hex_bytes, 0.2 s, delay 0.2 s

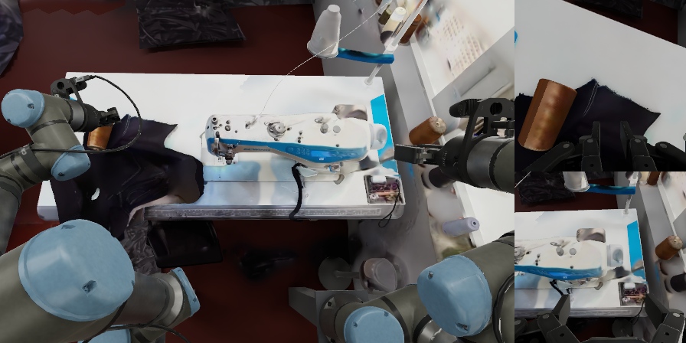R 354 544 229, -2 88 48, 100 2 1, 87. L -396 828 423, 16 90 40, 94 -27 23, 26. Camera 962, 5 95 31, 100 -5 0

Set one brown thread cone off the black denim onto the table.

80080080080080080000879368C7E08159B19884BC
